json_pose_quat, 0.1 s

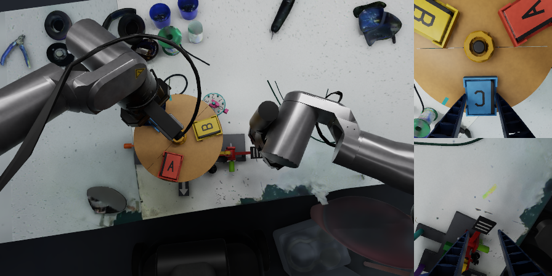R 319 -206 97, 0 2 -100, -90 -43 -1, 47. L 430 52 163, -11 -10 -99, -66 75 -1, 47. Camera 241 -57 859, 17 -2 -99, -11 -99 0
{"right": {"position": [0.319, -0.206, 0.097], "rotation": [0.006, -0.846, 0.533, 0.004], "gripper": 0.047}, "left": {"position": [0.430, 0.052, 0.163], "rotation": [0.068, 0.349, -0.934, 0.030], "gripper": 0.047}}

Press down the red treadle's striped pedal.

{"right": {"gripper": 0.046}, "left": {"gripper": 0.054}}
